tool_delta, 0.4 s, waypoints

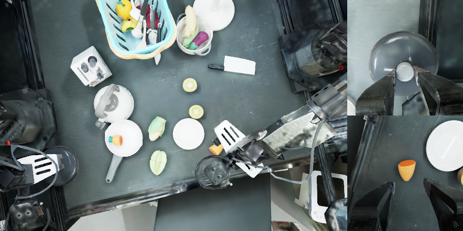R 144 644 -63, -22 96 -17, -61 0 79, 41. L -334 633 -111, 5 99 -16, -96 1 -28, 25. Camera 727, 0 100 6, 100 0 0

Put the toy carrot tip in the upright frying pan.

R495496499501499499498 L499500500500500500487
